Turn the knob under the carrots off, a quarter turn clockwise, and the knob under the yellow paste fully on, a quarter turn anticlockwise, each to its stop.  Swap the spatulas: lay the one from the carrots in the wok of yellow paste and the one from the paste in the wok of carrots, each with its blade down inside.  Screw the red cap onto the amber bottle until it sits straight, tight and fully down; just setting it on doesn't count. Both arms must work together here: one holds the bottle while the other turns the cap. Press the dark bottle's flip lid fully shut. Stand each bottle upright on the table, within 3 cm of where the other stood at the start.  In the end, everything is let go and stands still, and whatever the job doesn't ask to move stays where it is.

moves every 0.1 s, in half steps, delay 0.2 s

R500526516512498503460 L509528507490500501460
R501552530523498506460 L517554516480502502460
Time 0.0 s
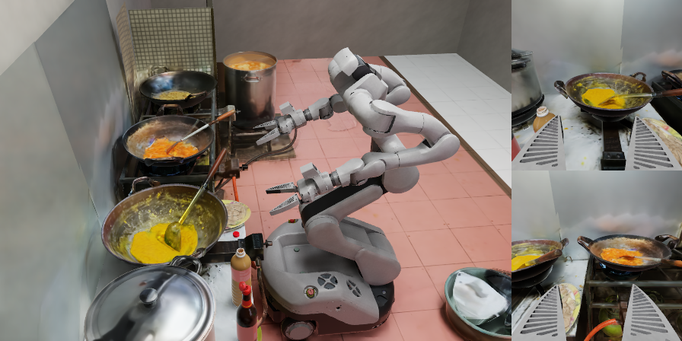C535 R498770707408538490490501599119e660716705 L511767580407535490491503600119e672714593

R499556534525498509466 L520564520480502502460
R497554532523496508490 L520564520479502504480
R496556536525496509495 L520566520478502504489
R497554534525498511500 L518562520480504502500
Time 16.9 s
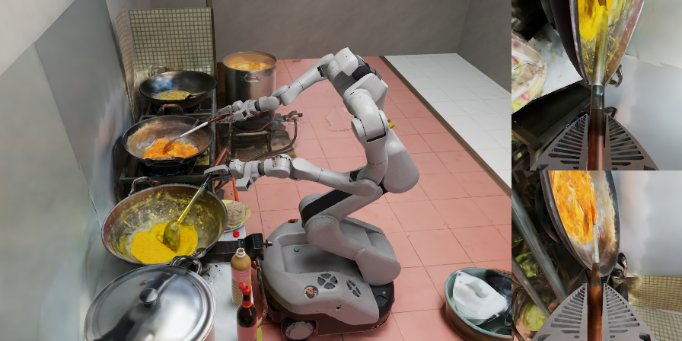C535 R447778775412539529465408520024e596720775 L447782649408530524465409477027e605765598

R504400498488498523490 L496436496474500515490
R504394498488500523490 L496434496474500515490
R504394496488500523490 L498432496474500515490
R502390496487500525490 L499430494474498517490
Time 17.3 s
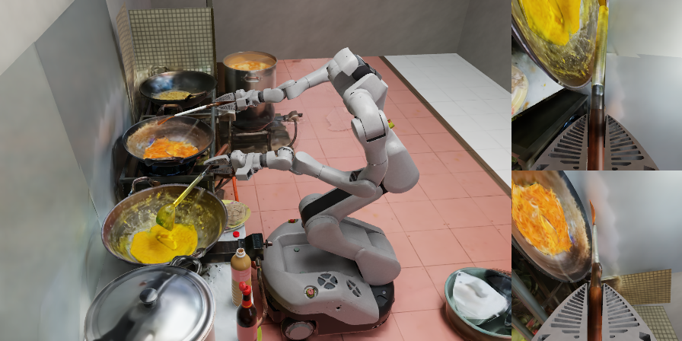C535 R447757775407525526482406528024e607723772 L447770649405525519474404495027e604766597

R502438498493500513490 L496456496485498511490
R502482500 L498482496
Re505508494 L498492496
Re505508494 L498494498
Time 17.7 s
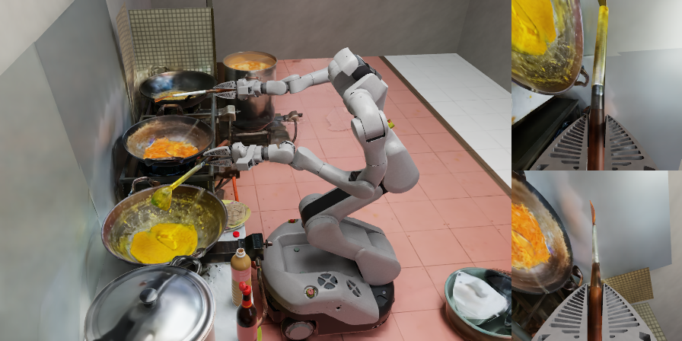C535 R447741775404515525494406533024e612724770 L447761648403520516481402508027e602766596

R498494498 L498494498
R498494496 L500494498
R498496496 L500496498
R498496498
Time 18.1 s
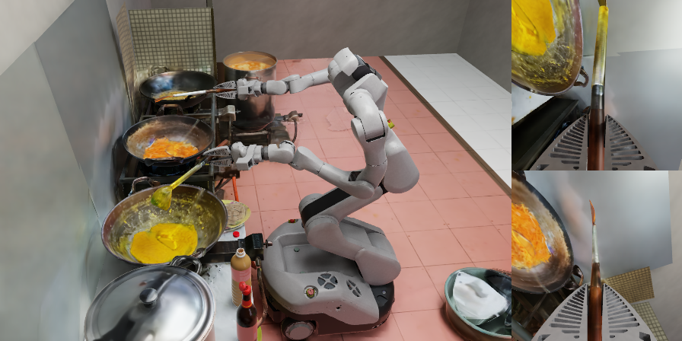C535 R447742775404516525494406534024e612725770 L447761648403519516482402508027e602766596

hold
hold
hold
hold
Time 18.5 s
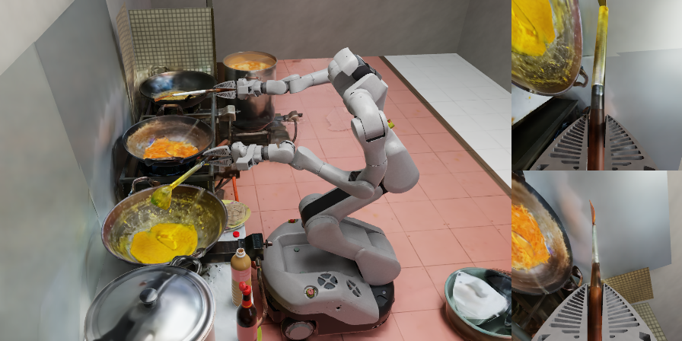C535 R447741775404515525494406534024e612725769 L447760648403519515482402508027e602766595

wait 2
L503500530500512500490
L508500561500524500490
L509498573500528500490
L509496571500528500490
L508498575500528500490
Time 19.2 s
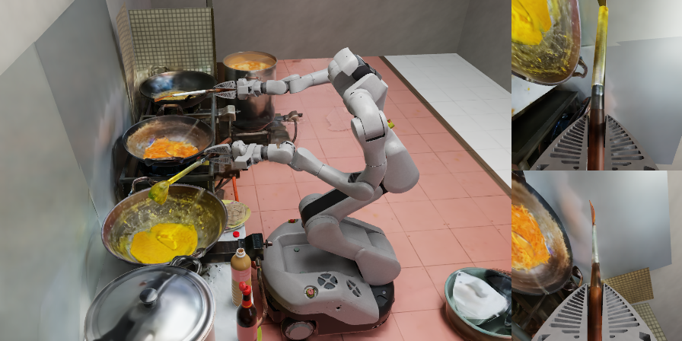C535 R447741775404515524494406534024e612725769 L448760655405519525483402510027e601766593

L509500573500528500490
L509500571500528498490
L509500573498528500490e463498492
L507498571498528500490e462498496
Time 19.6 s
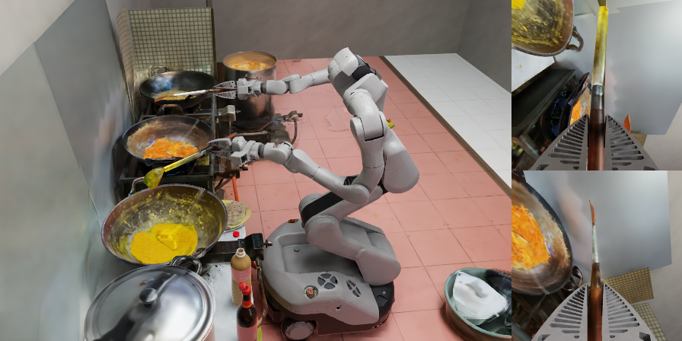C535 R447741775404515524494406534024e612725769 L450760670412519543485402512027e595766588

L509496573500528500490
L508496575500528500490
L509498573500528500490
L511496573500528500490
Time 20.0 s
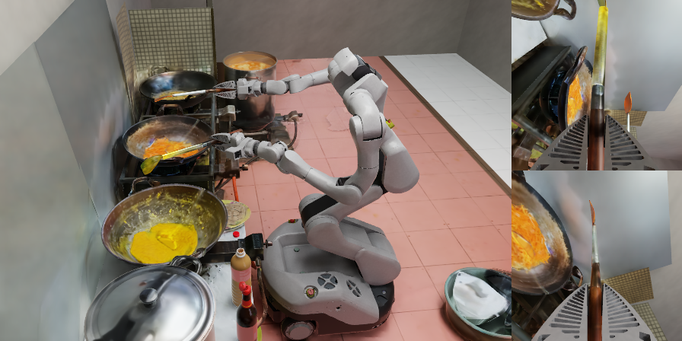C535 R447741775404515524494406534024e612725769 L452760684422520559487402516027e587765587

L510496575500530500490
L511494573500528500490
L509492571500528500490
L510490575502530500490
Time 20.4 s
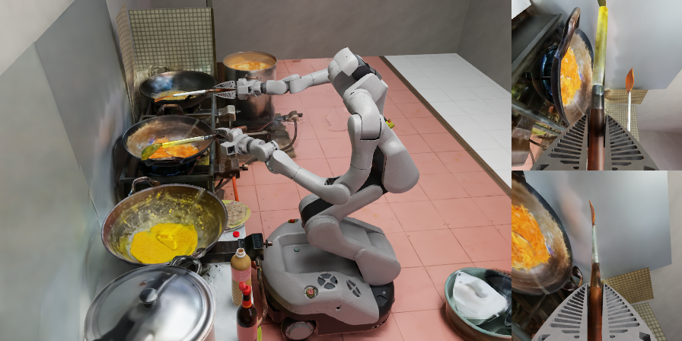C535 R447741775404515524494406534024e612725769 L454760698435520573490402518027e575762586

L509490573502528500490
L509490573502528500490e430470521
L510490575502528500490
L511486571502528500490
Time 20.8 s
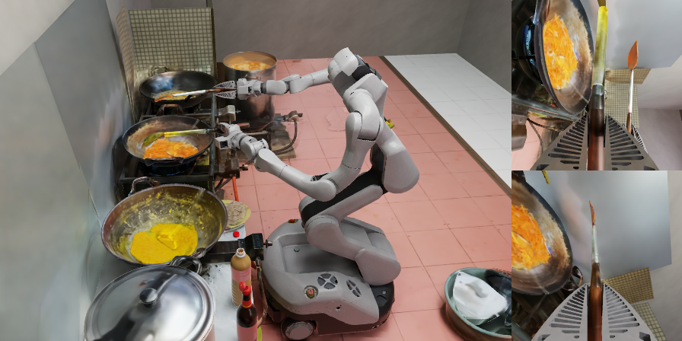C535 R447741775404515524494406534024e612725769 L456761712450521584493402519027e561757587

L511492571502528498490
L511498571500528496490
L507496549500520498490
L504510539501514494490
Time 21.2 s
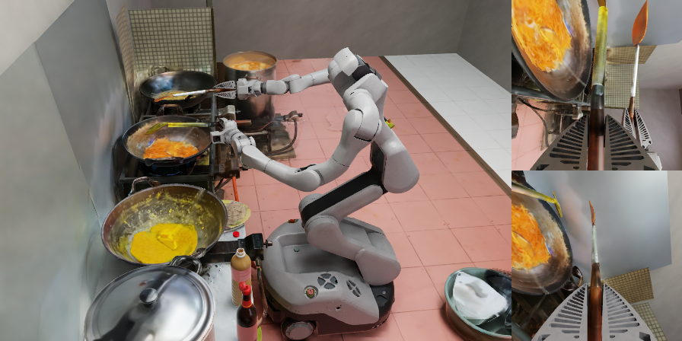C535 R447741775404515524494406534024e612725769 L458762727467521592495402520027e547749591

L508538541501516486490
L507528531501512488490
L499524512499506490490
L503532506499502488490
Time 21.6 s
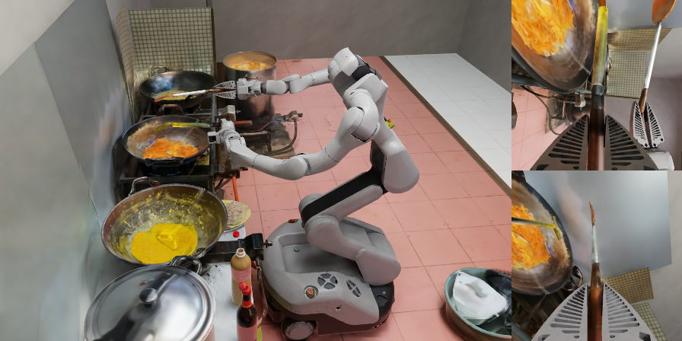C535 R447741775404515524494406534024e612725769 L459768734479522595491403521027e536739597

L504536502499502488490
L506526505501502490490
L504520504501502492490
L506510505
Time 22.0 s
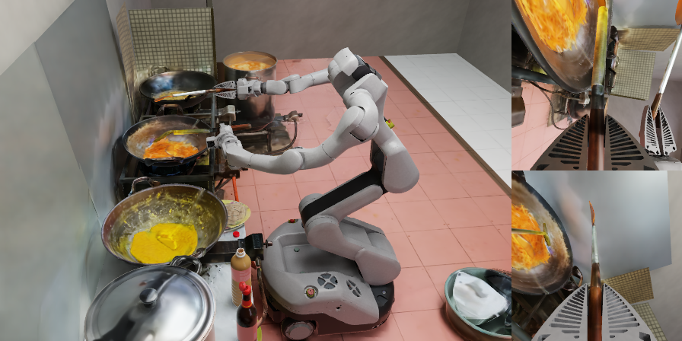C535 R447741775404515524494406534024e612725769 L459775735482525595484404522027e531733600

L504506504500502496490
L506508505501500494490
L504508502
L504506502500500496490e487478509
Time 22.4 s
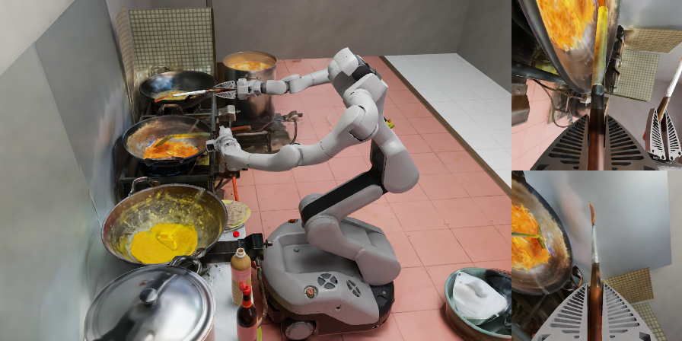C535 R447741775404515524494406534024e612725769 L459779735483526595480404522027e529730602

L502506502501502494490e483472512
L483504490
L513502511503502494490
L509498509
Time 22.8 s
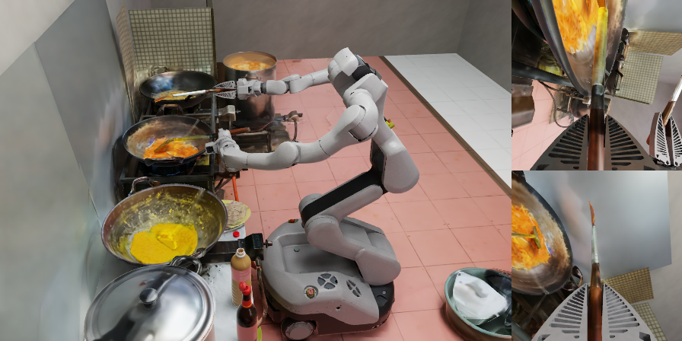C535 R447741775404515524494406534024e612725769 L458781734483527595478405523027e527727603

L504498502e491484505
L504496502e491486505
L485494492
L490490499
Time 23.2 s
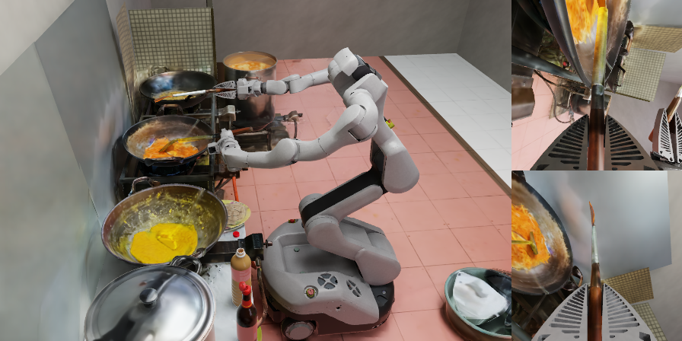C535 R447741775404515524494406534024e612725769 L461783736485527595476406523027e526725606

L498492502
L504498502
hold
hold
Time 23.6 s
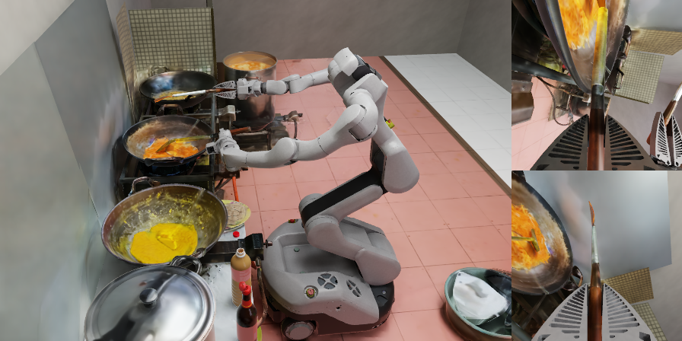C535 R447741775404515524494406534024e612725769 L459782736484526595476405522027e526724605

L502496502
hold
hold
hold
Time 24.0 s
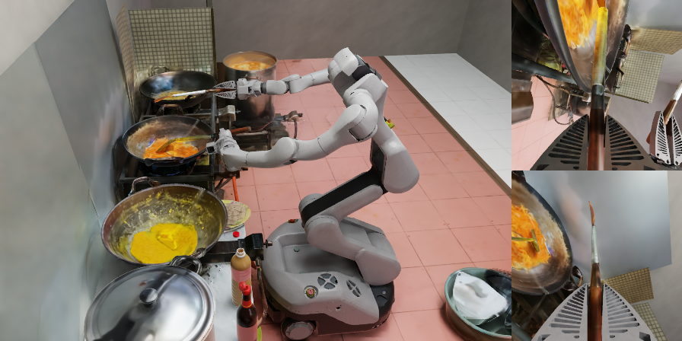C535 R447741775404515524494406534024e612725769 L459781736484526595476405522027e526723606

hold
L500502498498500500532
L500502498498500500532
L496498500500500500528e498496504
L496502498500500500506e497494506
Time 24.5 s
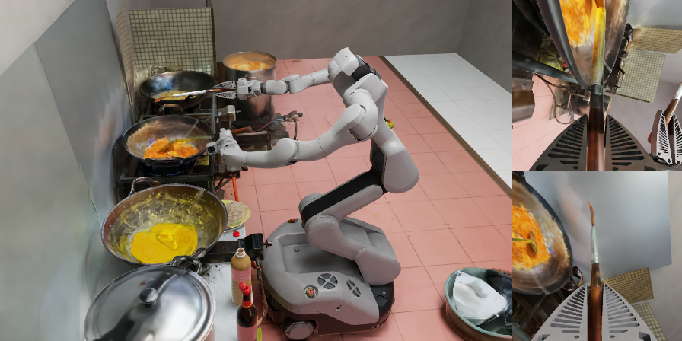C535 R447741775404515524494406534024e612725769 L460781736485527595476406523041e526724605

L508500505
hold
hold
R498502482500496500490 L505496470
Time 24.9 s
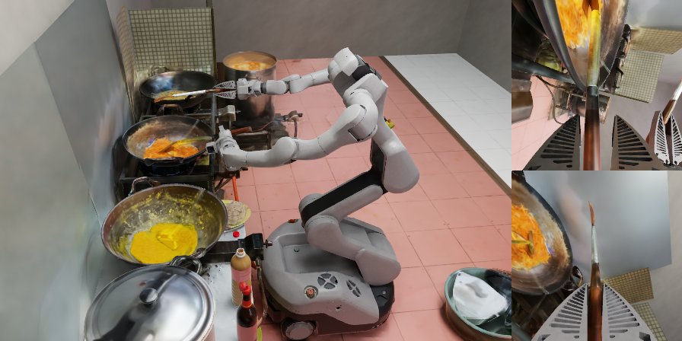C535 R447741775404515524494406534024e612725769 L459781736484526595476405522057e526724605

R494504463500492500490 L512490441498498500500
R491504451502490500490 L516492425
R494500463502492500490 L509502447e528536445
R494498463502492500490 L511500449496496502500e536536445
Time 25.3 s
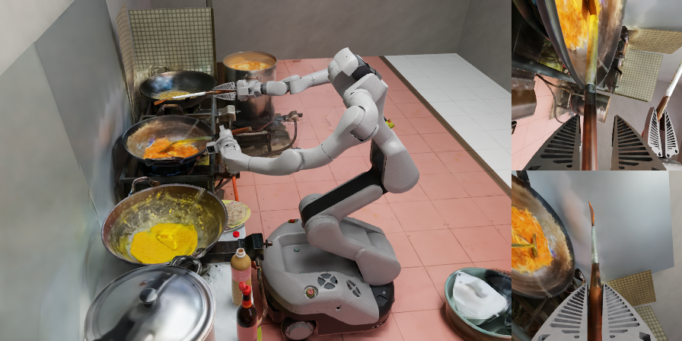C535 R447742771404516522492406534024e611725770 L461778729484527595477405523057e531733596

R492500455502490500490 L507494430489492505500
R491504445502488500490 L516492425489490507500
R491504447502488500490 L521496428489490507500
R491502449502490500490 L522496426487488507500
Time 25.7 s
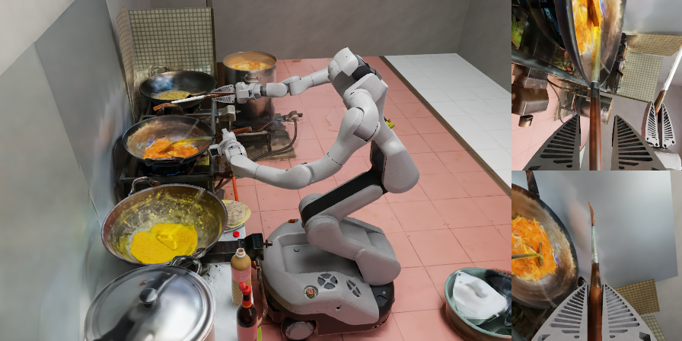C535 R445743763403516516490406532024e610725771 L464776718481531593478406526057e541743584

R491500449502490500490 L522496426485488507500
R493496467502494500490 L513498451492492503500
R493498467502494500490 L511498451491492505500
R492502459502492500490 L513492435489488507500
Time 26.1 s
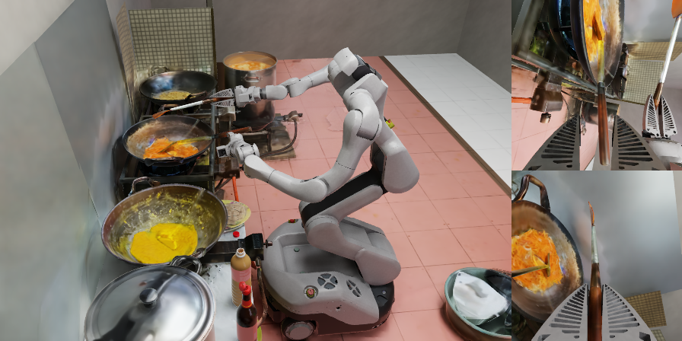C535 R444744753402517510487406531024e608724772 L470774705474538589481408533057e554750574

R491500453502490500490 L517492427487488507500
R491496467502492500490 L509500451491492505500
R491496465502492500490 L509496451491492505500
R492502455502490500490 L511494435487488507500e535488447
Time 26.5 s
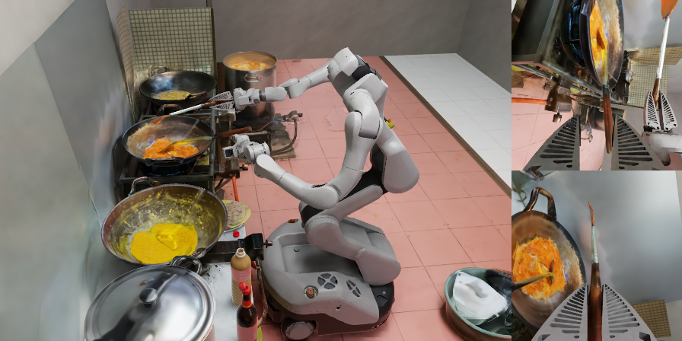C535 R443745746402517505485406529024e605723773 L474773694468542585482410539057e563752567

R491502449502490500490 L516492425485488509500e539480436
R493496465500494502490 L507498446489492505500
R493496467500494502490 L507496446489490505500
R492502461500492500490 L511492433487488507500
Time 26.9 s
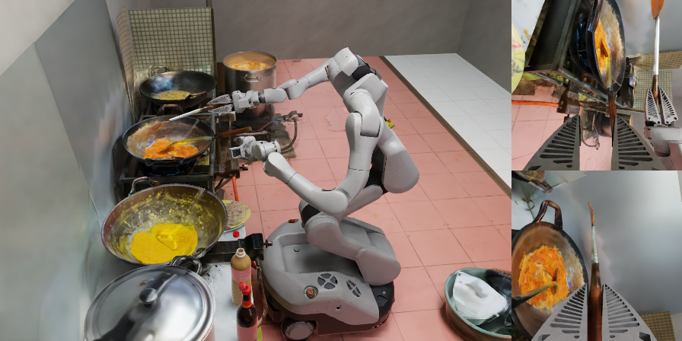C535 R441746738402518500483405527024e602722774 L479771684462547579484412545057e570751558

R491502453502490498490 L516492425485488509500e539462436
R493500467500492500490 L507500448489492507500e516458441
R495504465500494500490e488508499 L506496444489492507500
R494508457500492498490e482510498 L509490431487488509500
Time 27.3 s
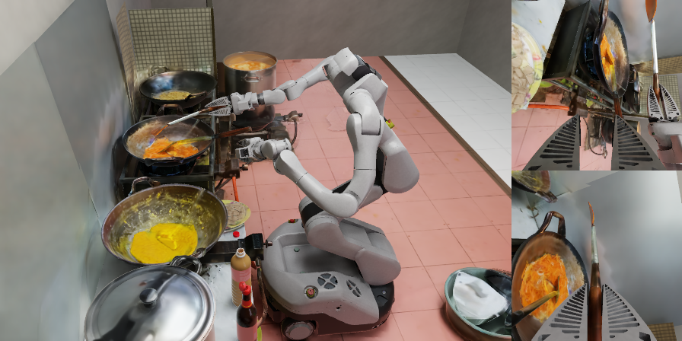C535 R440746731402518495482405525024e598722774 L483769673456552573484415551057e577747550

R489494455502490500490 L518492425487488509500
R491492469502494502490 L509500451491492505500e521450452
R491498465502492500490 L507500448489492505500e515438449
R490500459502492500490 L503490426485488511500
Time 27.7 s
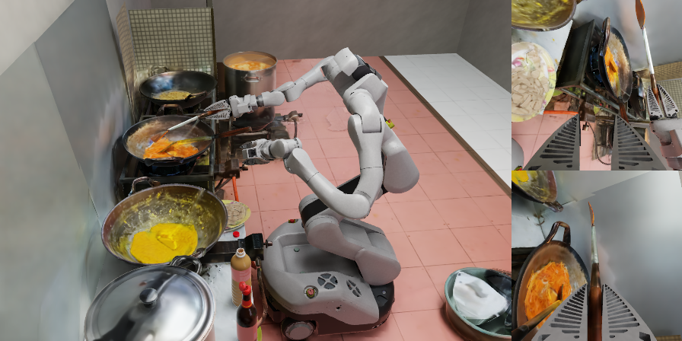C535 R439748723402519490479405524024e595723774 L487767663450555567485418555057e584740542

R491504451500490498490e478512496 L514490423483488510500
R493496471500494500490e491520491 L509500451489492505500e526446466
R491486471500494504490 L509502451489492505500e524434466
R492496457500492502490 L507492430485488509500
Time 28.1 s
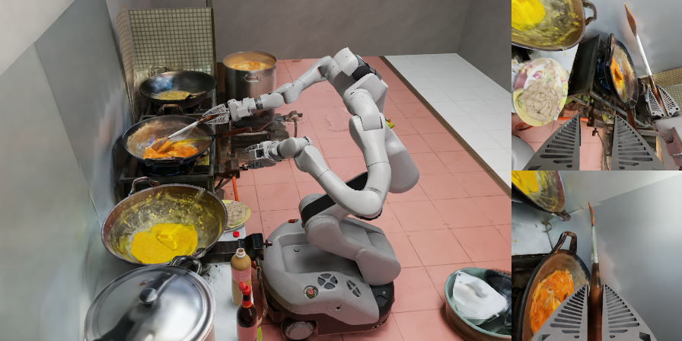C535 R438750716403521485476405522024e591723775 L491766651443558559485422561057e590729533

R489496451502490500490 L516496425485488509500
R489492471502494500490e487516493 L511504453489494505500
R491494471500494502490e491526489 L517510453490494503500e539458490
R490496463498492502490 L507492432485490511500e561460494
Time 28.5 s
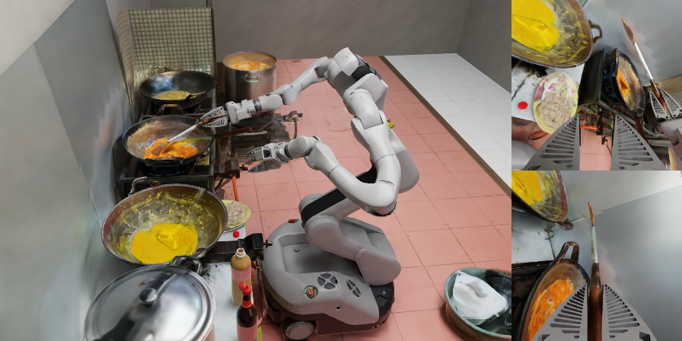C535 R437750708404521480475405519024e587724774 L493764640437559551485427567057e598717527

R489494453502490500490 L521506428485488507500
R491492471502494500490 L516510457492492501500
R489490471500494502490e491526487 L515510455492492503500
R492502461500492500490e490534481 L505494430485490511500e569486509
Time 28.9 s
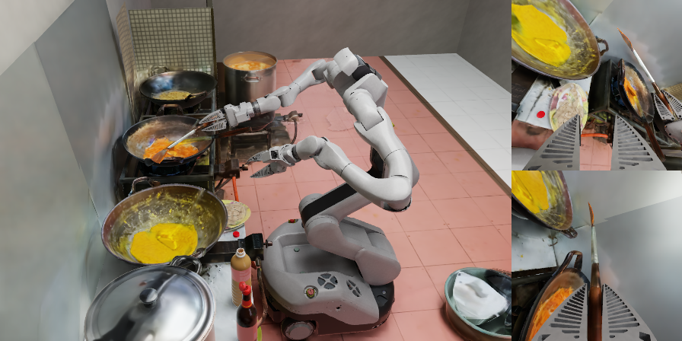C535 R436751700406522475474405518024e584727773 L496763629432560542484432572057e609711527

R489496453500490500490 L516502423483488508500e581482514
R489486473 L515508455490494503500
R489488471502494502490 L511506453492494503500
R492500459502492500490e484526482 L505496430485490509500
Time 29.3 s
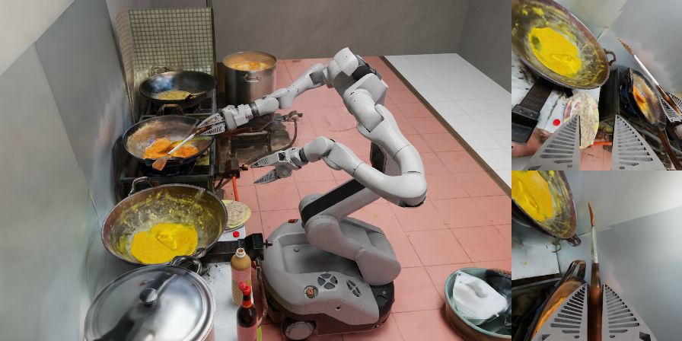C535 R435752693407523470472405516024e581731771 L498763618427560532482438576057e621709529

R486494456502492502490e482530480 L510500419483486510500
R491492471 L507502446489492507500
R491490471500494502490 L507504446489492505500e541476512
R492498461500492500490 L501498426483488508500e549472517
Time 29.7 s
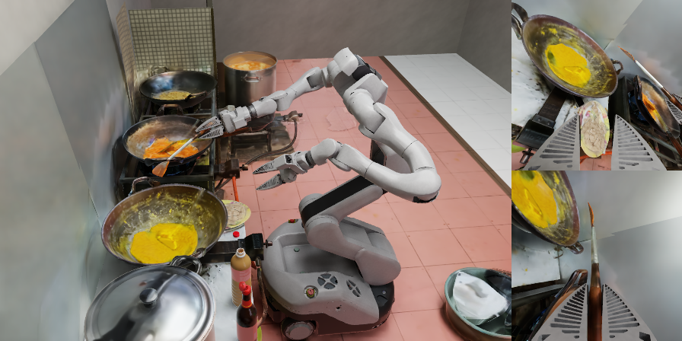C535 R433753686409524466471405513024e577734768 L501763607422559523481443580057e633708533

R489498453500490500490 L506502416483486508500
R489490471500494502490 L504500442489492507500
R491492471502494502490 L506504442487492505500
R494502463502492500490 L504500424483488508500
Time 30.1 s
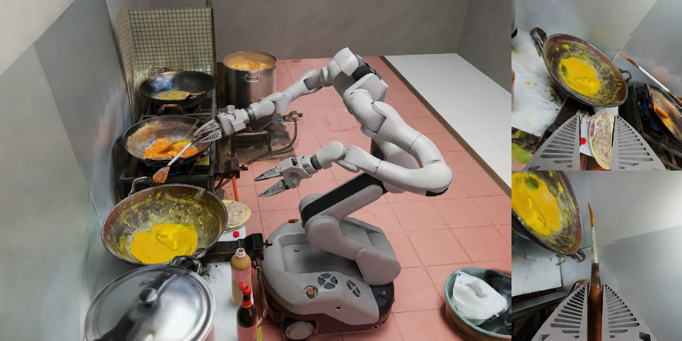C535 R432754678411524461469406512024e573737766 L502763596419557513478449583057e642705537

R490500455502490500490 L505502414481486510500
R491494473 L506504442487492505500
R492496475502496500490 L502504438487490505500
R493506469504494498490 L500502422483488508500
